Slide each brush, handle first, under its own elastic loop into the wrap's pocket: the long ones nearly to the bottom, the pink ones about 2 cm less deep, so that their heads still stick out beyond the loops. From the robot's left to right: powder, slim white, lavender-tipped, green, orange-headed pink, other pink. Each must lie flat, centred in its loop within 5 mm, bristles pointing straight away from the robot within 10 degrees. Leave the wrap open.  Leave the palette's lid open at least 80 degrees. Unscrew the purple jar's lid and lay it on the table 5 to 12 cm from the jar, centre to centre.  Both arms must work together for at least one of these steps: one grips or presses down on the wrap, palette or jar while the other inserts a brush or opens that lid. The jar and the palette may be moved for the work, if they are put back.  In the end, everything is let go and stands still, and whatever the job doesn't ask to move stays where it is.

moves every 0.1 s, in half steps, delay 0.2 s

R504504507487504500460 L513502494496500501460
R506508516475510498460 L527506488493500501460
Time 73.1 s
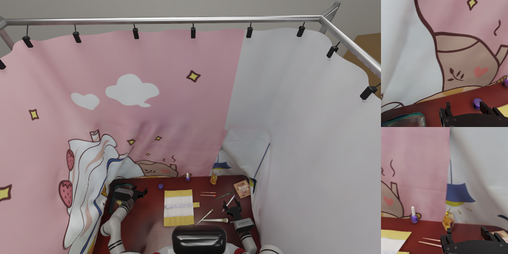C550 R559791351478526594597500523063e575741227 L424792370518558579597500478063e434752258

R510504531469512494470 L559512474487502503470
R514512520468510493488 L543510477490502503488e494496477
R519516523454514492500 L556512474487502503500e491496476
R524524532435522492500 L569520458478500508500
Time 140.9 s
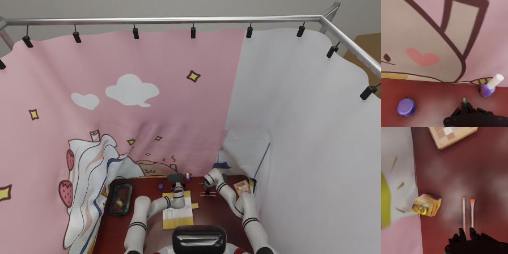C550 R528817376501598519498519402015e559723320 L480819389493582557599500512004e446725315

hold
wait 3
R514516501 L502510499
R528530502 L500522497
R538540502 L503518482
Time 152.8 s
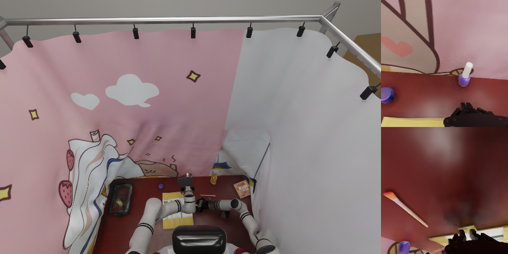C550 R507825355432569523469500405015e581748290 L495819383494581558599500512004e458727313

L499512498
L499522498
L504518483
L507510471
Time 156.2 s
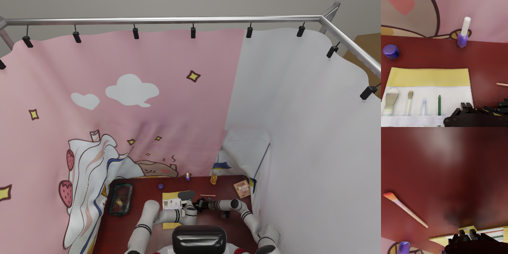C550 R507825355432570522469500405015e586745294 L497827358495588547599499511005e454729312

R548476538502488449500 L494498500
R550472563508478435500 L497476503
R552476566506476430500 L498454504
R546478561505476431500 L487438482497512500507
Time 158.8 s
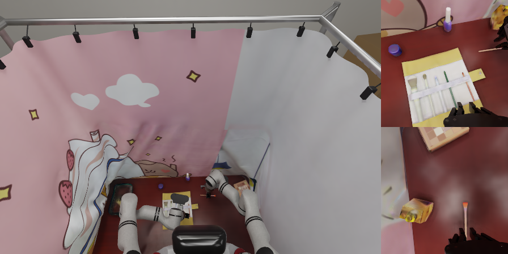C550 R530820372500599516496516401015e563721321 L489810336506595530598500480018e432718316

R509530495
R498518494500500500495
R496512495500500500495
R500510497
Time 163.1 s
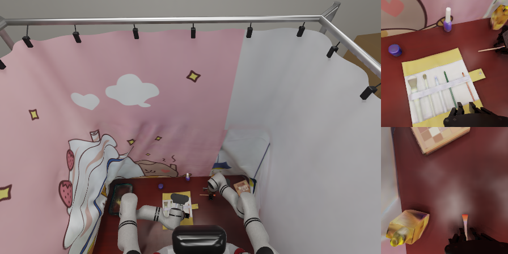C550 R534827372501599515495515401015e562724320 L489810336506595530598500480018e432718316

R499504498500500500495
R500506500
R501506502
R501506502500500500491
R501506502501500502492
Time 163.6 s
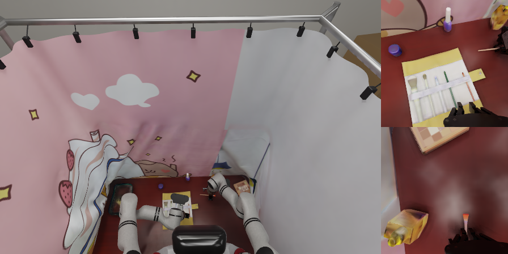C550 R534828372501599515495515401008e561724320 L489810336506595530598500480018e432718316

R501504502
R501504502
R501486502
R501470502
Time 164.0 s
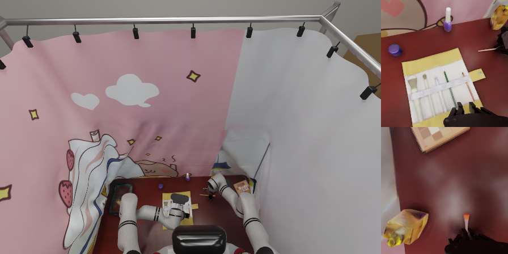C550 R534828372501599515496515401005e562724320 L489810336506595530598500480018e432718316

R507460502
R511462504
R510478502
R508492504
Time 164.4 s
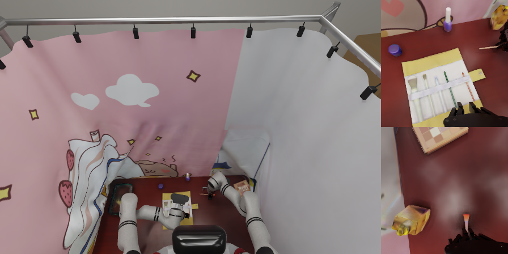C550 R533823372500599515495515401005e565723321 L489810336506595530598500480018e432718316

R506498500
R506498500
R504498502
R506498500
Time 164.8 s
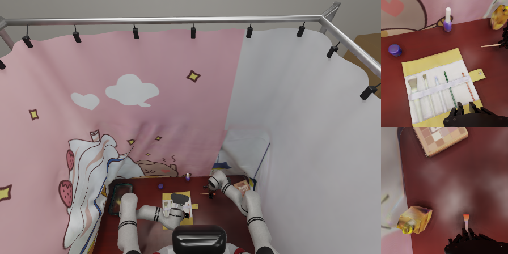C550 R533821372500599516495516401005e567722321 L489810336506595530598500480018e432718316

hold
hold
hold
hold
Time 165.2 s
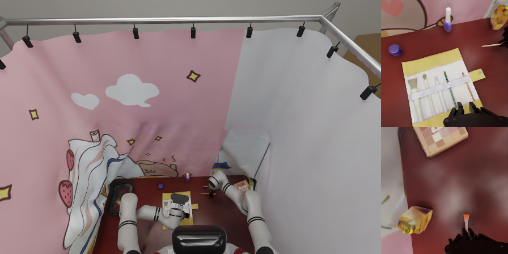C550 R533821372500599515495515401005e567722321 L489810336506595530598500480018e432718316

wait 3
R495500488500486500496
R492500475500472500496
R490502454499452498496
R485500439500436497496
R483500430500428500496
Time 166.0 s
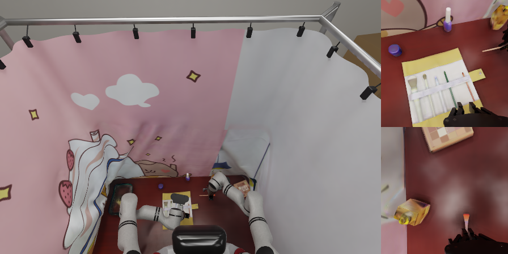C550 R532820368498599515511516402005e571723320 L489810336506595530598500480018e432718316

R486502431500426500496
R490518448500448500496
R489530465498466501496
R493534482500482500496
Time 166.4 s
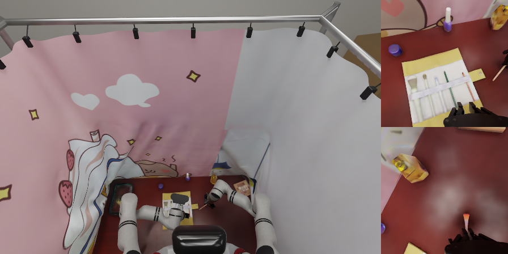C550 R529821354492599513558515420005e579724318 L489810336506595530598500480018e432718316

R492534494e490524485
R494516500500500503514e494516490
R495498497500500503511
R494494500501500502508
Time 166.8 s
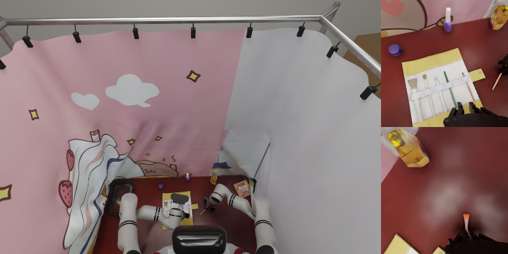C550 R528827351491599512566515427006e579727316 L489810336506595530598500480018e432718316

hold
R500476500
R502454499
R542450504496512498500
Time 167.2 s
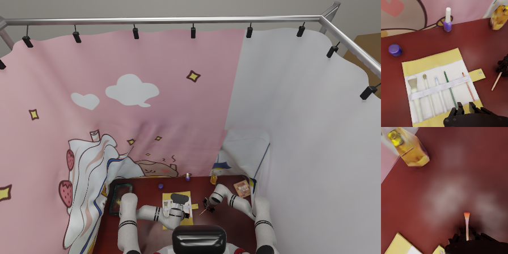C550 R528826351490599512566516427015e580727316 L489810336506595530598500480018e432718316

R583460503493524495500
R618474503492532494500 L517504501502510499500
R626482501491536495500 L535508504503522497500
R633486500489538493500 L565514508506542495500
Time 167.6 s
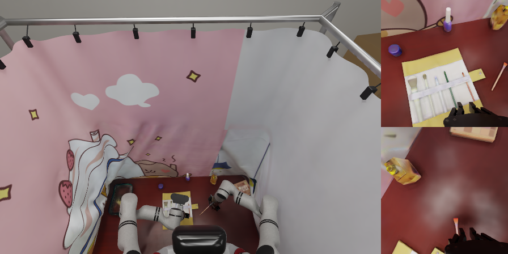C550 R538817351492599510558512419015e588723316 L489810337507595530598500478018e433718316

R631486500491538495500e558490467 L584520510510556494500e517516496
R619488499491534495500e550494469 L591520509512560493500e519520495
R611490495491530495500 L590522505509556492500
R572492499495522497500 L568516506506542495500
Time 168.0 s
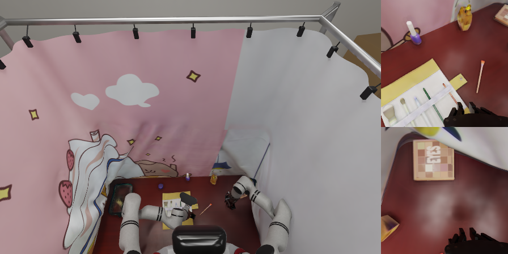C550 R564814351498600504535504406015e601719311 L503813339520593532585500447018e436719316

R547494500496514498500 L548510501502528496500
R517496499498506501500 L523506499500512497500e503512495
R506498500 L507502496e497516490
R498500501 L500502494
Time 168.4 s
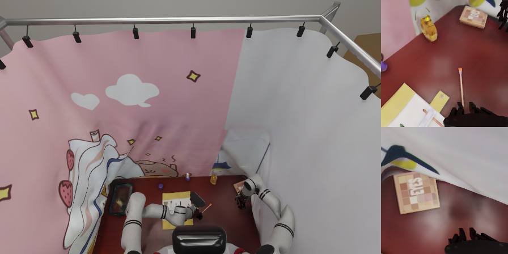C550 R578813351500600500522500402015e606718308 L515816341531591529567500426018e439720317

L503500497
L503500497
L503500497
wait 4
L513506510
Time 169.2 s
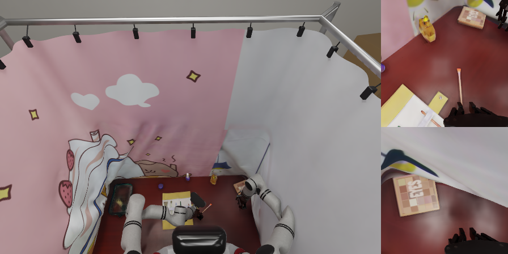C550 R579813351500600500521500402015e606717308 L515816340532590529567500426018e440721316

L525512521
L542516535
L552520540
L559520542
L559520539
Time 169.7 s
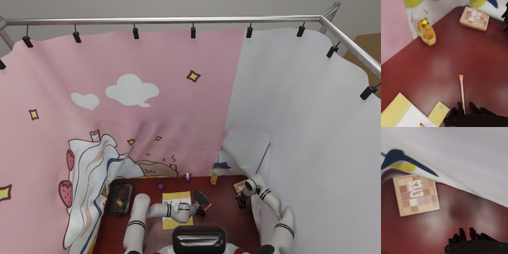C550 R578813351500600500521500402015e606717308 L521819346531591529567500426018e446722317

L550518534
L540518526
L524518513
L513518503
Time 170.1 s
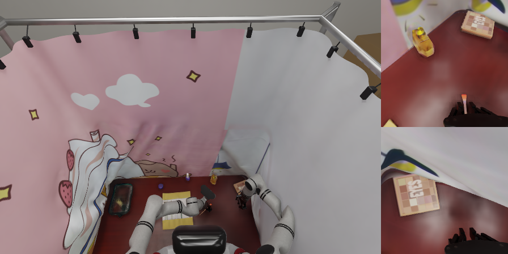C550 R578813351500600500521500402015e606717308 L531824355531591529567500426018e459723316

L504514499500500500492
L500508500500500500492
L500504500500500500494
L498504501
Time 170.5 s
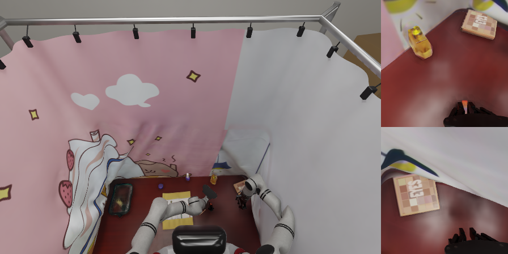C550 R578813351500600500521500402015e606717308 L533827355532590528567500426013e464725314

L500504500500500500490
L500502500500500500491
L499500498500500500495
L497500500500500500495
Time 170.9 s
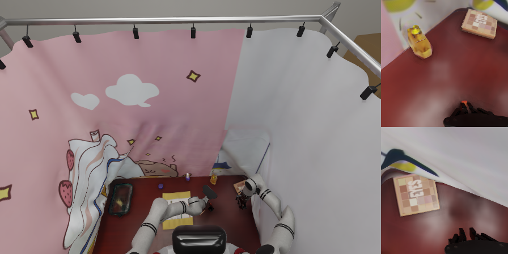C550 R578813351500600500521500402015e606717308 L533828356532590529567500426005e464725313

L497500503501500502495
L495500504e505492503
hold
hold
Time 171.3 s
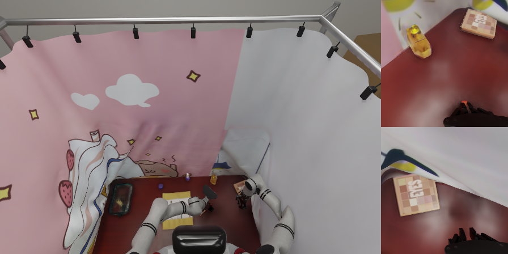C550 R578813351500600500521500402015e606717308 L533828355532590529567500426005e464725313

hold
hold
R480502498500504506500 L500476500
R462502498500510513500 L500452500
R424504493501520526500 L474442522504484499495
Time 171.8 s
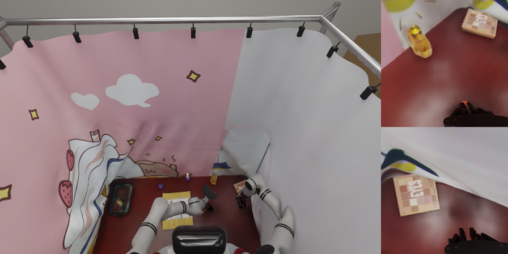C550 R578813351499600500521500402015e606718307 L533827355531591529567500426005e463724314

R397506490501528536500 L444444536507466496495
R376506486502530543500 L407466554513450497495
R372506487502532546500 L384488564516436497495
R369506487502534546500 L375498566516432497495
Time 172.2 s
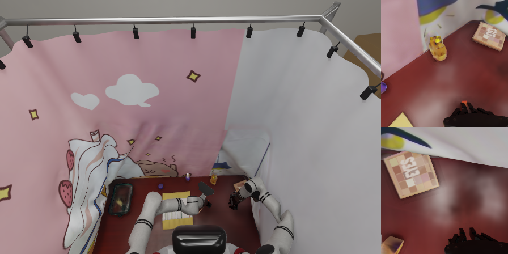C550 R560813351479598503504504400015e606723304 L526816360528589537580500440005e456719318

R368508486502534546500 L380496562515432496495
R367510491500532544500e460576437 L387498558515434496495
R368514498502532543500e444576437 L395500552513436497495e502530480
R376524510501520526500 L441524526506464498495
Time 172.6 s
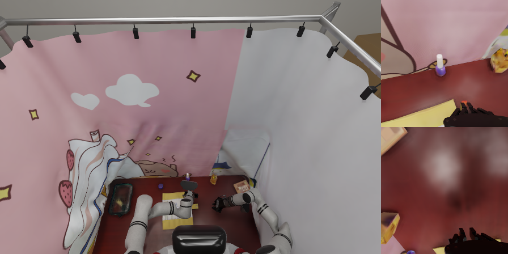C550 R533814349451586514479504402015e603734295 L500815374506583556599501487005e448724316

R386534520498506507500 L482544507502488499495
R414534525 L505532496
R439538515 L507510496e508488509
R475538505 L506502498e506480513
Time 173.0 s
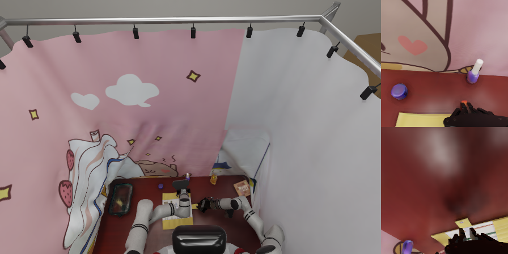C550 R510819353441578521467500406015e590744292 L488819379493580559599500511005e449729312

R486524499 L503498503
R497514500
hold
hold
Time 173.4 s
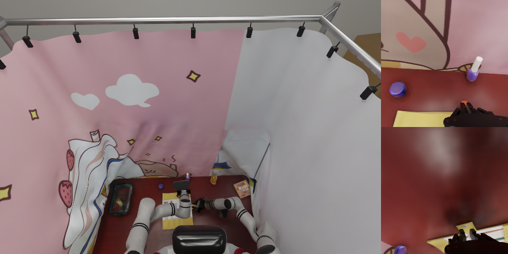C550 R505826354441578521468500405015e583745295 L489820379494580559599500511005e450727314

hold
hold
hold
hold
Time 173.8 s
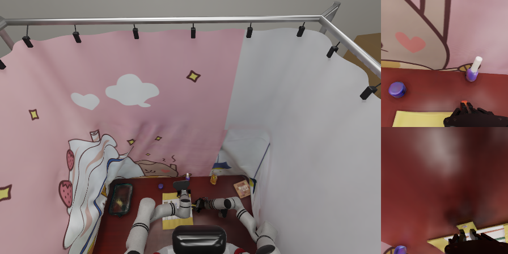C550 R505826354441578521468500405015e583745295 L489820379494580559599500511005e450727314

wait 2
L499512498
L500522497
L505520481
L508510469
L506512464492502499495
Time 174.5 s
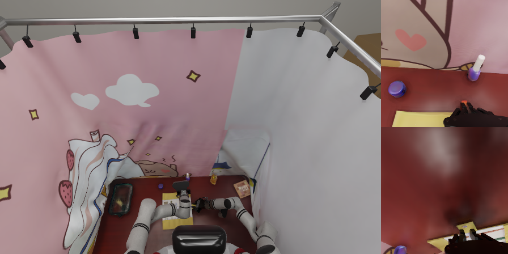C550 R505826354441578521468500405015e583745295 L488822379493580560599500511005e451728313

Re511492509 L506516464486502499495
Re512490511 L504512468486500499495
R506502498 L504510468487500497495
R506502498 L506506466493500498495
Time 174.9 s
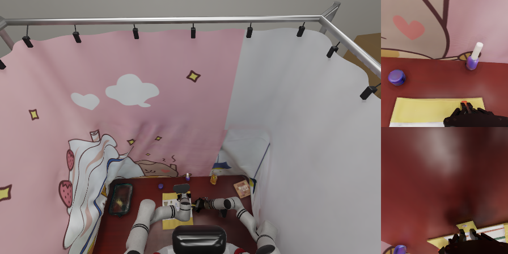C550 R504826354440577521468501405015e583744296 L489825372494584555599500510005e450729312

R503502497 L503504466496500501495
R503502497 L503506466
L504506465496500498495
L506506464
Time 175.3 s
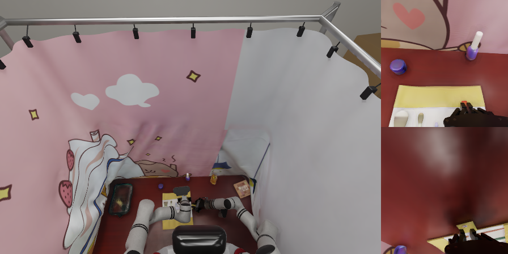C550 R504826354441578521467500405015e584744296 L490826366495586551599500510005e449729312

Re508492509 L503504466
Re509490511 L503502466
L506504464497500500495
L505502478
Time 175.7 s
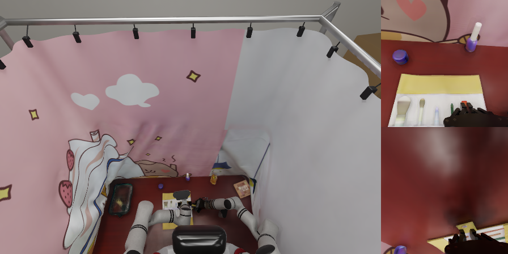C550 R505826354441578521467500405015e585743297 L491826359495587549599500511005e448730311

L502502490
L503502495
L503502495
L503502495
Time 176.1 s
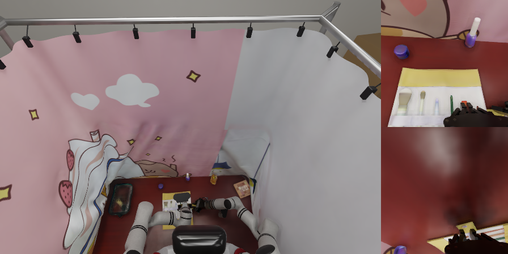C550 R505826354441578521467500405015e585743297 L491827356495587549599500511005e447731310

L503502495
L502502496
L502502496
L502502496
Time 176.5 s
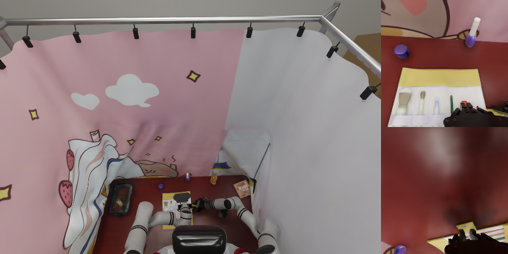C550 R505826354441578521468500405015e586742298 L491827356495587549599500511005e447731310

L502502496
L502502496
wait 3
R509482498 L502498499500502500514
R519462495 L502494499500502500508
R552462509509484482540 L499488511498500501505
R581472518516468463540 L492482525
R598476533521458454533 L490484545
R601480533523454449514 L487490556
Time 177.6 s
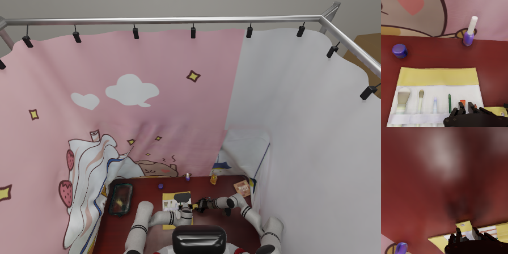C550 R513821353447583518476505403037e591738300 L492826356496588547600500510013e448731311

R604480533522454448505 L489502540503498500487
R599480531522454448500 L494508524503498500487
R599480534522454448500 L498508504503500500495
R598480533522454448500 L499504496
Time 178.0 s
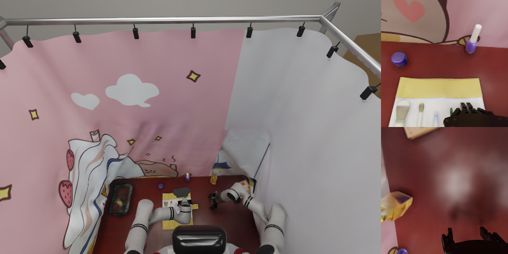C550 R535819358476595518514521403060e595727309 L491826362495588547599500511003e448729312

R598480533523454449500e506482508 L498498491
R597482531521454451500e510490499 L498498486
R598486527520456449500 L498494494
R598486527520454449500 L495488504
